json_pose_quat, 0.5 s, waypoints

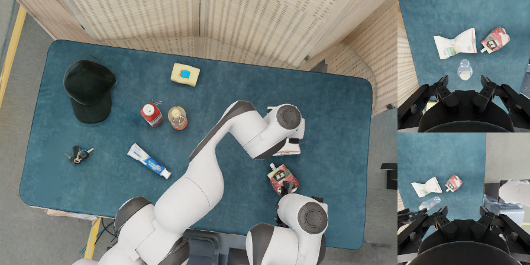R 337 -249 322, 3 0 -100, -100 3 -3, 85. L 575 -196 206, 0 0 -100, -100 -1 0, 85. Camera 378 21 1486, 13 2 -99, 14 -99 0
{"right": {"position": [0.337, -0.249, 0.322], "rotation": [0.012, -0.696, 0.718, -0.009], "gripper": 0.085}, "left": {"position": [0.575, -0.196, 0.206], "rotation": [0.001, -0.712, 0.702, -0.001], "gripper": 0.085}}

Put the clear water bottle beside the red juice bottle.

{"left": {"position": [0.573, -0.195, 0.188], "rotation": [-0.001, -0.713, 0.702, 0.002], "gripper": 0.070}}
